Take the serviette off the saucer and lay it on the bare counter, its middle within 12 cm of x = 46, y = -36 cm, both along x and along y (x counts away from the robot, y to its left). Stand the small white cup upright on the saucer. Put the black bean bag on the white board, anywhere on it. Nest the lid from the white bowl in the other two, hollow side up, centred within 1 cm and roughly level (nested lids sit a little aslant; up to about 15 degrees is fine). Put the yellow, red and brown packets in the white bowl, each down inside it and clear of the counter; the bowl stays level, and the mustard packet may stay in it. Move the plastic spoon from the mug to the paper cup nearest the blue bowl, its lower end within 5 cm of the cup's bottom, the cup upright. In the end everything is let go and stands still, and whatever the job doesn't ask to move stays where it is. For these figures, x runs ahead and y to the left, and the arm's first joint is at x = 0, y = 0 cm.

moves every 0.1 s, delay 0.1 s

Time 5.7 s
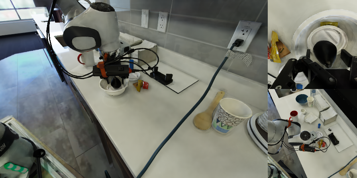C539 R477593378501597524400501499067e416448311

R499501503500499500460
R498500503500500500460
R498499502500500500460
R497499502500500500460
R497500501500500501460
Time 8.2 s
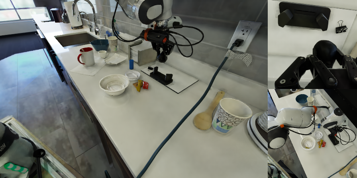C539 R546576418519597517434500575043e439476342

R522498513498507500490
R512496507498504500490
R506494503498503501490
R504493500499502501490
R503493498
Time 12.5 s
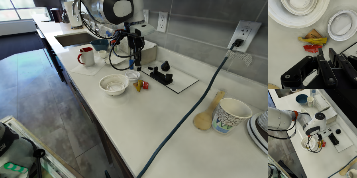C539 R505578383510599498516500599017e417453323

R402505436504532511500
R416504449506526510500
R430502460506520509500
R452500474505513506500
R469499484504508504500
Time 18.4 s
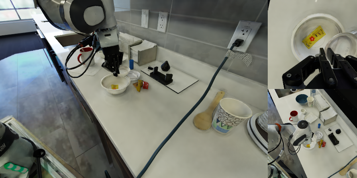C539 R479578375506599510552488585010e416445295

hold
R507500506500493500490
R513501511501487500490
R523502520501478500490
R526503521501479499490
R534506526500473498490
R529507523498477497490
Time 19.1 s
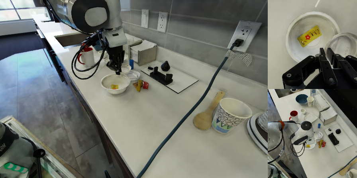C539 R483577378502599515537485592010e416445299

R534509528498472497490
R538510533499467497490
R539513533499465497490
R538517531499465497490
R531527526499473498490
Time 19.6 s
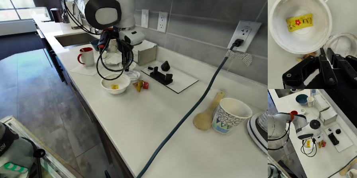C539 R493578387499598518502482598010e415449315

R525535523499481499490
R517540518498488499490
R511541514498492500490
R507535511499495500490
R506529510500496500490
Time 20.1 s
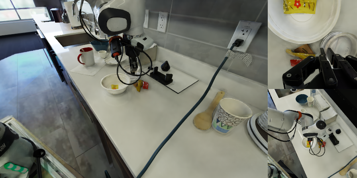C539 R499587391497599516484483597010e419455328

R507520509
R507513509
R507510508501498498520
R506508508501498499520
R505509508501498499520
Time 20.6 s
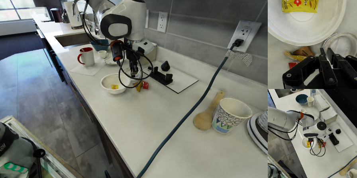C539 R499590391496599516483484597014e420457331

R505509508501498499512
R505496506
R505483503
R509471498499492498500
R511463492497484498500
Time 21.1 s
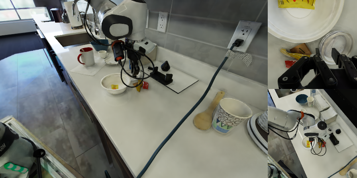C539 R501590393497599517481483597030e420458332

R508466488496472498500
R505472487495463498500
R504480486494458497500
R505486486494455496500
R506490487493454496500
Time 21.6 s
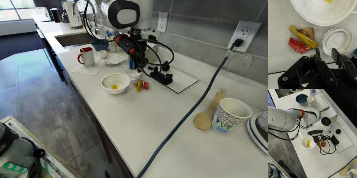C539 R507581391498599511445490583030e421456329

R506491487493453496500
R507492487493455497500
R508493487493457497500
R507494489494465498500
R506495490495472498500
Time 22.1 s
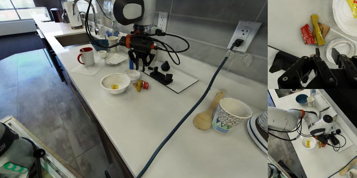C539 R510580388500600503409499541030e423457328

R502496493496483499500
R500497494497490500500
R499497496497495500500
R498497496498497500500
R499496496498498500500
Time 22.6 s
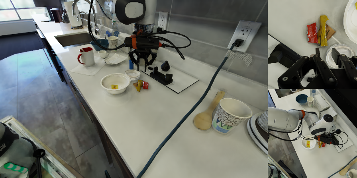C539 R512579387501600502403501524030e424457328

R499496496
R498496496
R498497497
R498497498
R498497499
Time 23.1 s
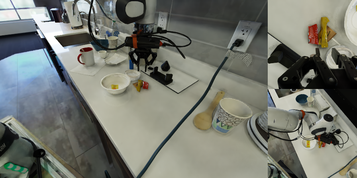C539 R512579387501600500403502522030e424457328

R498497500
R498498500
R498499500
hold
hold
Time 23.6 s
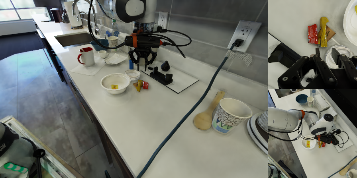C539 R512578387501600500403501522030e424456327

R499501499
R499501499
R499501499
R499501499
hold
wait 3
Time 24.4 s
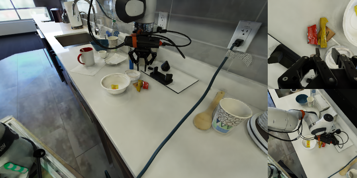C539 R511579386501600500403501523030e424456327

hold
R498508493501499503500
R497516485501498506500
R495526475502497510500
R494532470503496513500
R495536474504496512500
R497538481504496510500
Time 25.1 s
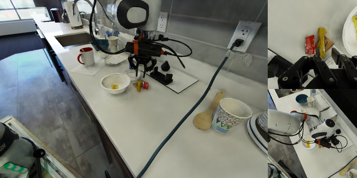C539 R509584378492600500403492522030e427457326

R497537491503497506500
R498535499502497503500
R500529504502497501500
R503524506
R506518505
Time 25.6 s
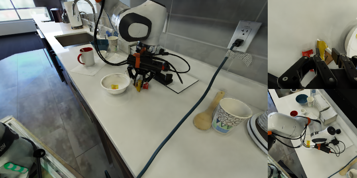C539 R506594374484599501403485520030e430459328

R508513504
R509510504502499499470
R509509504502499499470
R509508504502499499473
R509508503502499499481
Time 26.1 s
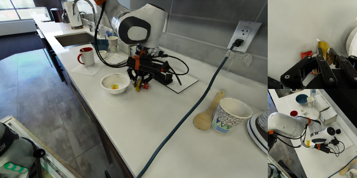C539 R506596374484599502403484520014e431460329

R508506503501499499490
R506506502
R505495500
R504481501
R498459500
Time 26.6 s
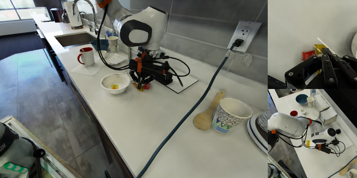C539 R508598375485599503403485519000e432461330

R491442498
R479441495
R469446495
R469462493499502502500
R473476489498502502500
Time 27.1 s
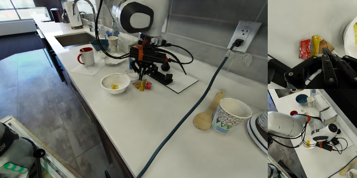C539 R508585378487599504402487517000e429457325

R478486487497502502500
R483489487497502502500
R485490488497502502500
R487489489497502502500
R488488492498502501500
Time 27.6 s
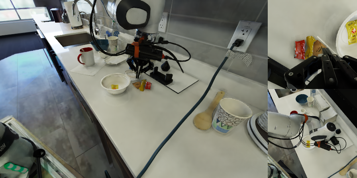C539 R505583376486599503402486517000e427455322

R491489495
R494493497
R497497499
hold
R502502500
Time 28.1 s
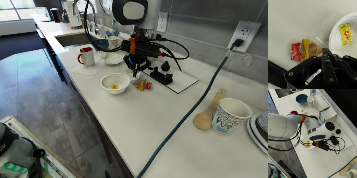C539 R502580375486599503403485519000e424452319

R503503501
R503502501
R503502501
R503502501
R503502501
R503502501
R503502501
R506503502499506500540
R509503503499511499540
R515504504498523498540
